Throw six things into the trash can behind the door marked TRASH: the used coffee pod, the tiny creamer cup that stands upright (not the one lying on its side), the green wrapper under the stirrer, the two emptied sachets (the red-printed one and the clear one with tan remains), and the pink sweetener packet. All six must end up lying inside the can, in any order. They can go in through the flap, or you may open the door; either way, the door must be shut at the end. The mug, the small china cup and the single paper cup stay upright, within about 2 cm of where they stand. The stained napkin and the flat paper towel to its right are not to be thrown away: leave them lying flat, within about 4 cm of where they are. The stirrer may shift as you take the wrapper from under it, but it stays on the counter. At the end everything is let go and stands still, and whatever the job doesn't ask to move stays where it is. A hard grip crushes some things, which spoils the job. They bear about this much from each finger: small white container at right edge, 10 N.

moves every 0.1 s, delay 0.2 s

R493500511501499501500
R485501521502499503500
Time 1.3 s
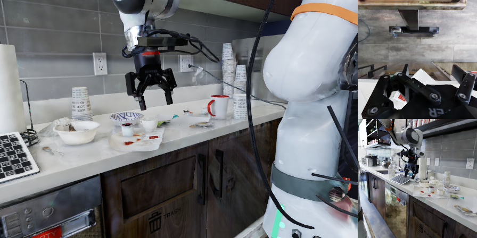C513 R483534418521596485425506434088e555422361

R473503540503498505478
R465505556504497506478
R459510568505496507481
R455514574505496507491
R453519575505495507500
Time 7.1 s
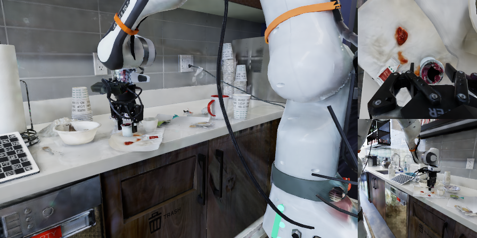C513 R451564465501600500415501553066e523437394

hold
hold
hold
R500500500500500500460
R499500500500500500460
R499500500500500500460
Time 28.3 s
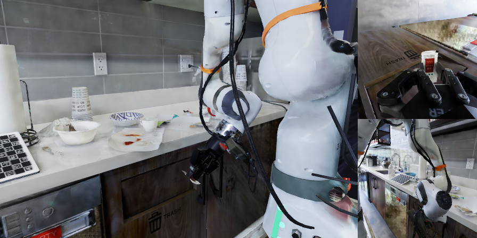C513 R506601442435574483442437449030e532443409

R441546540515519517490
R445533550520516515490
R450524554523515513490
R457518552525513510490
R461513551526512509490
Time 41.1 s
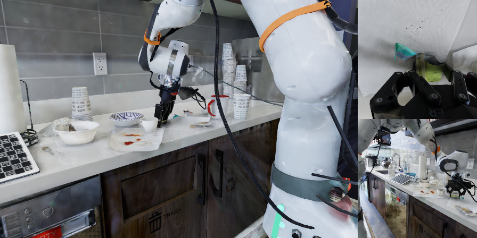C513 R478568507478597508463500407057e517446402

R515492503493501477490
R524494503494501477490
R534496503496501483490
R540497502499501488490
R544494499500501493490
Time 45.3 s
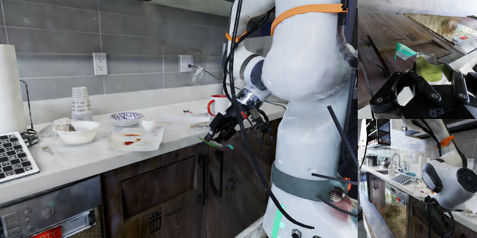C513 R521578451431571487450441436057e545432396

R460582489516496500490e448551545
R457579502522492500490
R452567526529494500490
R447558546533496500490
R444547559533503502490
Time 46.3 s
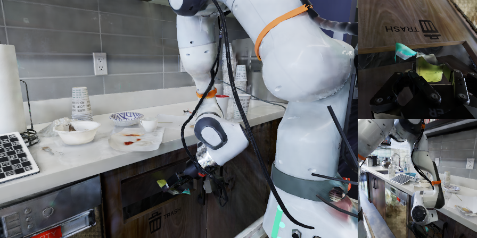C513 R485616455427565521449469420057e516460415

R463516570515517521490e485559520
R465513569514516521490
R469509563512514520490
R473505559510513519490
R482499551509510515490
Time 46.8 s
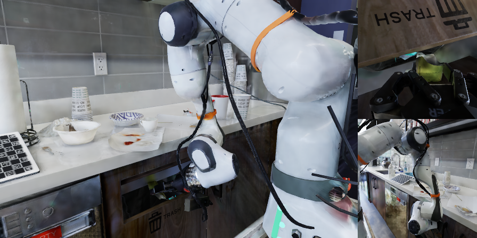C513 R472626468421545541441465427057e510478422

R489495543508508510490
R494491536507506507490
R496489532507506505490
R496487529507505504514
R497488528507505504513
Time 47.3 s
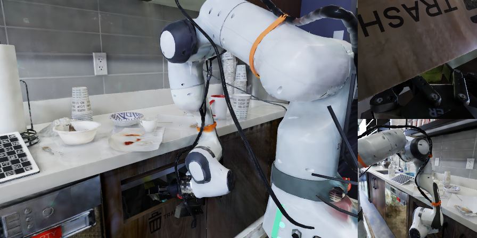C513 R468629474420537546441461429057e510486425

R499490523506504503513e506502505
R502496514504502501507e506502505
R502497507
R502499502
hold
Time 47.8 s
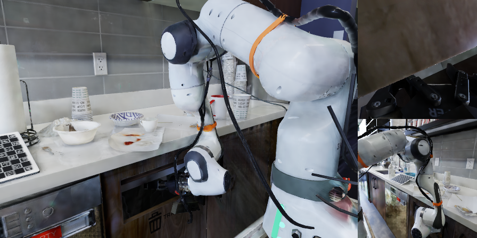C513 R467626481420532551440462430071e511487426

R499500498
R499500497
R499500497
R499500497
R499500497
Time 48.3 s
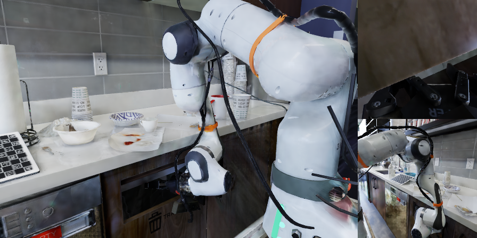C513 R467626482421531552439463430071e512486426

R499500497
R499500497
R499500497
R512499486497498491500
R524498474494496482500
R538494461490493473500
R546486453488490469500
R553479444486488467500
R558477438484487467500e491434453
R563473433482487471500e498438456
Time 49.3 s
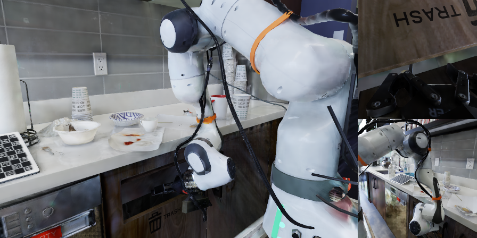C513 R478629470430558542435474429071e511475421

R567471430480487474500
R567456446482489481500
R567442464485491487500
R562427488490492492500
R556418503494493495500
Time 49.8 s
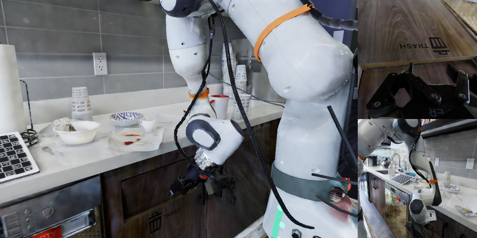C513 R497618451445582517441476423071e515455408

R550414512498493497470
R546414516500492498470
R545417514503489497472
R544421513506486497482
R542429510510481494492
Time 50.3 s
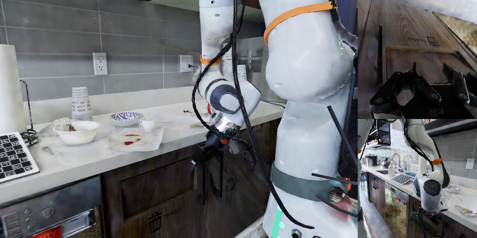C513 R513590457446584507452476416048e535435397

R540436509513477492500
R531445519514475487500
R523451530514475484500
R512457547512476479500
R506462561510478476500
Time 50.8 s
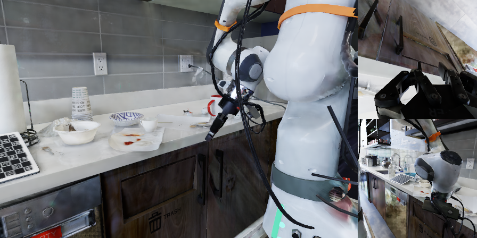C513 R524568463451587503476490403039e554425383

R501469575507479473500
R498476583505480471500
R500491582502482471500
R501505579500483471500
R502522566499487475500
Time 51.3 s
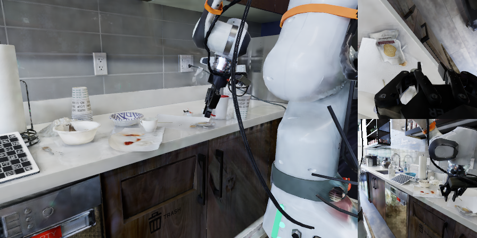C513 R522550486476597503509506401039e553426384

R503533556499490479500
R505542540499494484500
R508544528500496488500
R509539519500497491500
R508533515501498494500
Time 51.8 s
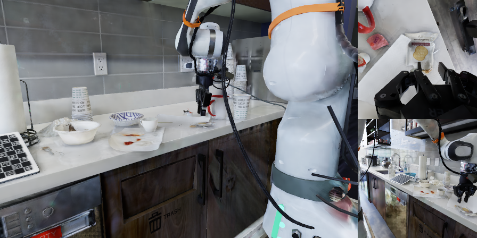C513 R521558501495600499522501403039e539433397

R506521514502499496500
R505512513502499498500e496508511
R504506513503499498500e499505508
R505504512503499498500
R506504511503499498500
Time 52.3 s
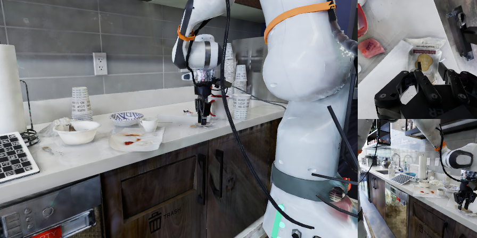C513 R521565502498600498523499403039e534437402

R506504510502499497500
R505504508502499497500
R504504506
R503503504
R501502502
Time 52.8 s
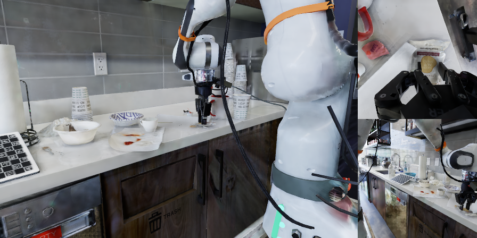C513 R522566504499600500524500403039e534438403

hold
hold
hold
hold
hold
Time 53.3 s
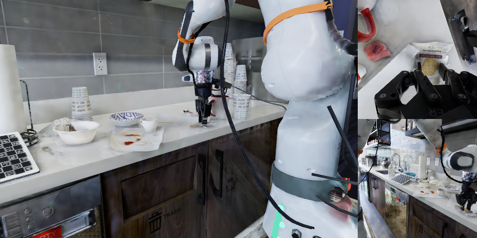C513 R523567505500600501525501403039e534438404

hold
hold
hold
hold
hold
R500502499
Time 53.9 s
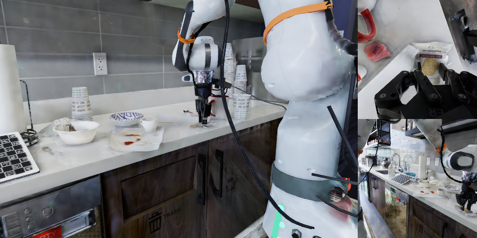C513 R522567505500600501524500403039e534438404

R500505500
R500506500
R500507500
R501506500500500501461
R501506500500500500461
R501507500500500500463
R500507498499500500473
R501508498499500500483
R501508498499500500488
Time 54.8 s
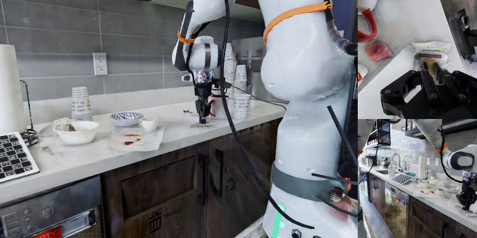C513 R522567506500600501524501403012e534438404

R501508498499500500488
R501507498499500500488
R501492498
R501477498
R501465498
R501453498
R500456498
R499464497
R499476496
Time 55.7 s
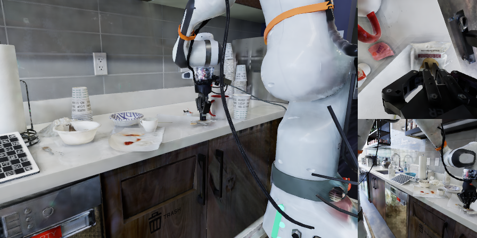C513 R523561506500600500524500403012e535437403

R499484496
R500487496
R500487496
R500487497
R499489498
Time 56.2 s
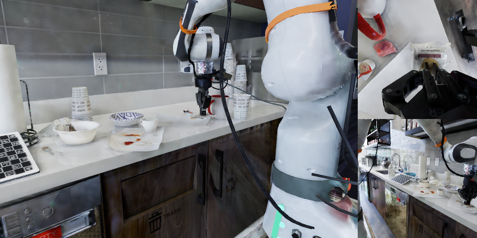C513 R523557506500600500524500403012e537435401

R500493499
R500497499
hold
R500503499
R500503500
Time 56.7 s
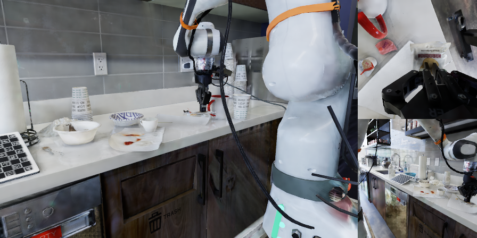C513 R522554505500600500524500403012e538434399

R500503500
R500503500
R500503500
R500502501
R500502501
R500501502
R500501502
R499501482499504502490
R498502462496507504490
R496503436494511507490
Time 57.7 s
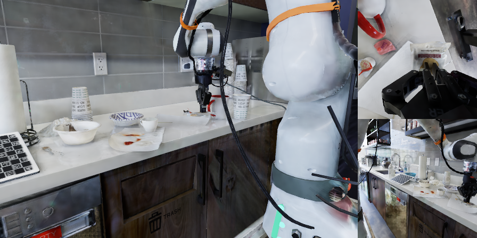C513 R523555504500600499523499403012e539433398

R495500417492514510490
R494501405491517511490
R493503400491518512490
R490512402491520512490
R487521405491521512490
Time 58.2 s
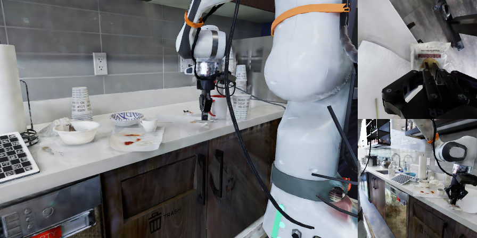C513 R522559479494599488507488401011e544429390

R484539424493523510490
R482554441495524507490
R486567468498523503490
R491575488500521500490
R502579501502518499490
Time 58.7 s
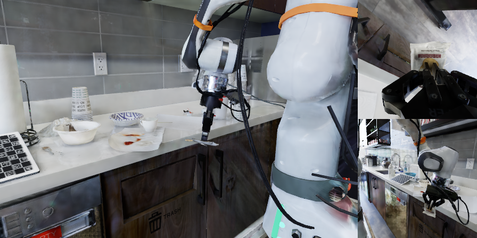C513 R518572452480596481484478404011e550426384

R512581506502516499490
R511574506504516499490
R506565507506517500490
R492553509508518501490e474537542
R481544509509518502490e479534535
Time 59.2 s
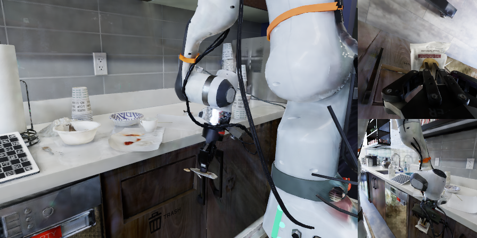C513 R519600446476596489458479412011e531437399

R472534514510517504490
R468528518512516505490
R464523525514516509490
R462521531515515511490
R456519540517515517490
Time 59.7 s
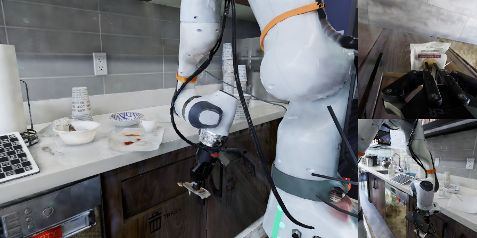C513 R510612447471596504440485421011e523446407

R451518548520514521490
R452517553521513524490
R455516555521511525490e474539514
R458516553519509526490e475543516
R459515552518507526490
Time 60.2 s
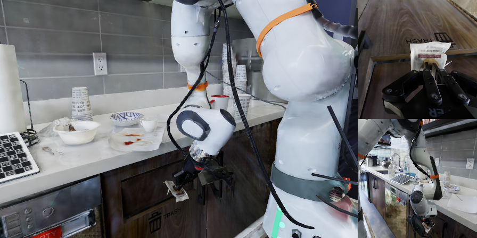C513 R491618459448580531429480432010e515456412

R457513551517506526490
R456511553517505526490
R456509553517505525490
R459511550515504523490
R465510544513504521490
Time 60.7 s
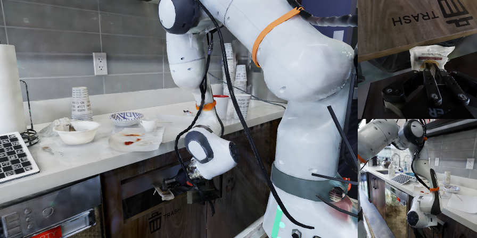C513 R479623468430557544432469433010e510470418

R470506541512504518490
R479500535510504513491
R487496529508504508491
R491492525507504505491
R494489522506504504491
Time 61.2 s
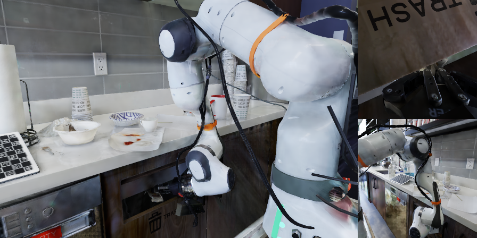C513 R469630476421538548439461431010e510486425

R495487520506504503526
R498489516505503502526
R501492512504502501525
R501494505503501501516e508498505
R500495500502500501506e506498504
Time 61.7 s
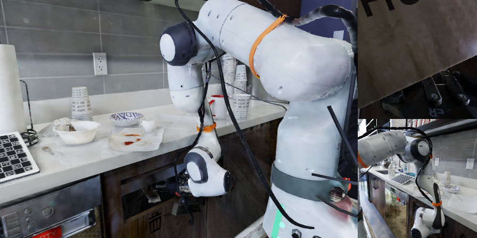C513 R468628481421534552438462431024e510488425

R498496497
R499497497
R499498497
R499498496
R499498496
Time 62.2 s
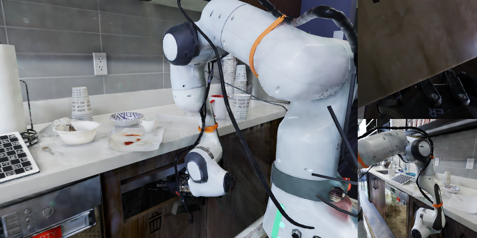C513 R468627482422532553438463431035e512488427

R499498496
R499498497
R499498497
R499498497
R499498498
R499498498
R499498498
R499498499
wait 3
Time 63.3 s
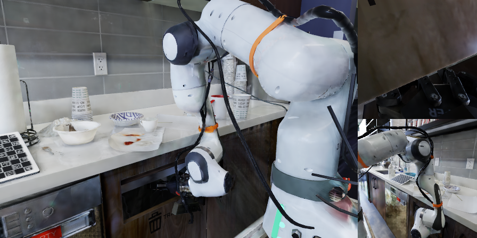C513 R468627481421532553439463430035e512487427

hold
R500502501
R501503502
R501503502
R512502490496499492500
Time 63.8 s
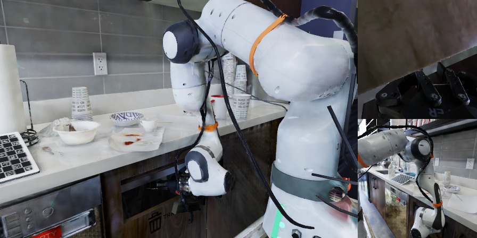C513 R468626481421532552439463430035e512486426

R523501479493497484500
R536497464488493476500
R544490456485491472500
R553483449481489472500
R559480445478488473500
R568475450479487478500
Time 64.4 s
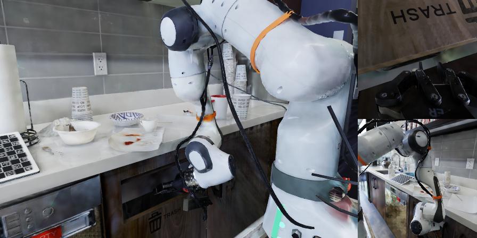C513 R477628471427555541437469429035e511476422

R575473457480487483500e524453485
R584469472488485489500
R591466483494484492500
R591461496501483495513
R588456505506482498513
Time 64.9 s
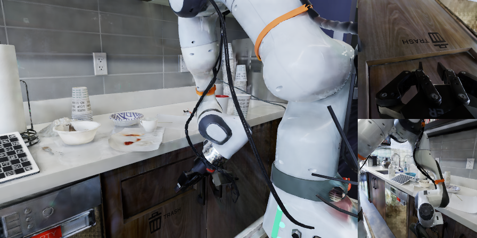C513 R503615456437577510448467421035e520455414

R580449514511480499511
R574444520514478499500
R561437527515476499500
R551431532515474498500
R532426540514473496500
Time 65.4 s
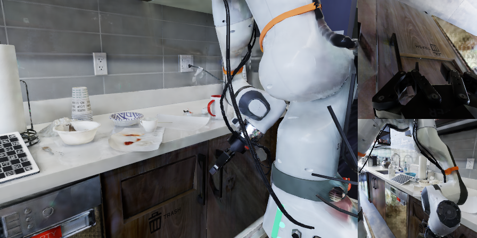C513 R530598460437578501468475409049e534444412

R517423548513473493500
R498426557511475490500
R484430562509477487500
R474442571507480484500
R470453577506482481500
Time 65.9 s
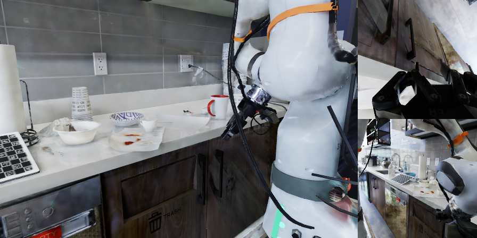C513 R537567475442581492504493400048e546432399

R469469585506485478500e466521526
R469483591507487475500e457532538
R470497596507489473500
R471508599507491472500
R471516601506492471500
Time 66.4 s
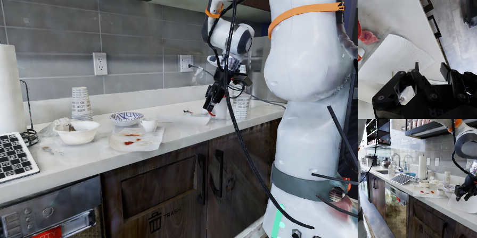C513 R522547501462592492523501403048e540435400

R469520601506493471500
R471523593506494473500
R473524585505494476500
R484525560503496483500e482565547
R493523540501498489500e493548535
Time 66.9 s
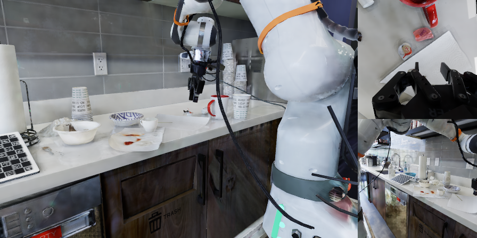C513 R512545529487599499531503405048e527448412

R499521524500499493500
R500517515499500496500
R498515510499500497500
R496516508
R495516507
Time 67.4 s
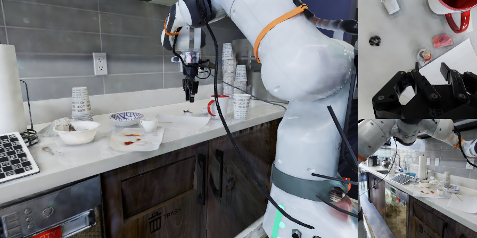C513 R510548539498600501534502406048e523460421

R496512506
R497507504
R498500503
R500496501
R501495499
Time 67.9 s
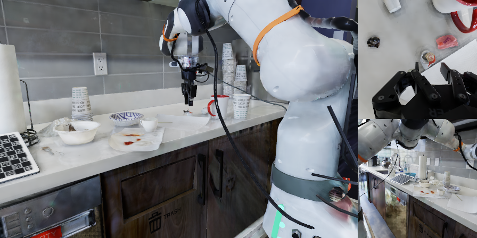C513 R509553541501600500534500406048e523464423

R501496498
R501498497
R500499496
R500499496
R500499496
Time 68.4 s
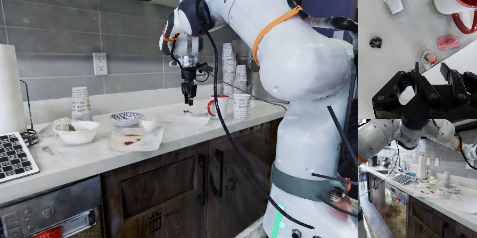C513 R509552542500600501534500406048e523464424

R500499496
R500499497
R500500497
R499500497
R499501497
R499501498
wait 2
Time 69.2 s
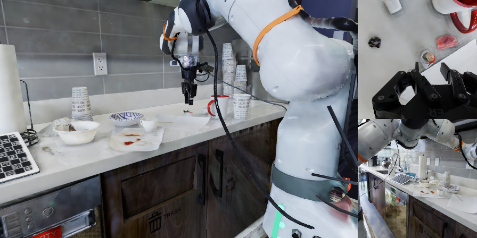C513 R509551541500600500534500406048e523463423

R500500502
R500500503
R500500503
R501510502
R501521501
R501531500
R501538500
R501538502
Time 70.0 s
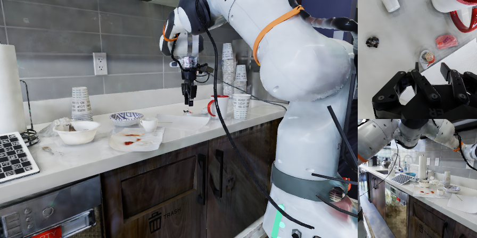C513 R509555540500600500534500406048e522464423

R500536503
R499528505
R499522505
R498514506
R498509506
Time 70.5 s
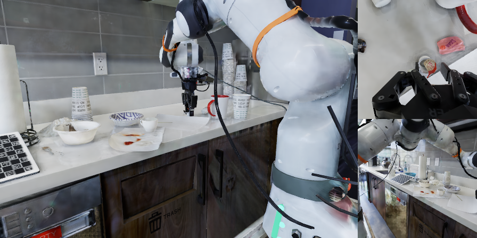C513 R510565539502600499534499406048e521466424

R497506506
R497506506
R497506506
R497506506
R498505506
R500504505
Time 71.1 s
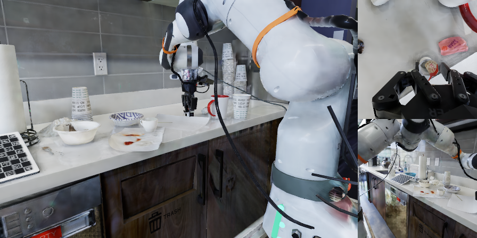C513 R509567539500600500534500406048e521467424

R501502505
R501500504
R501499504
R500498502
hold
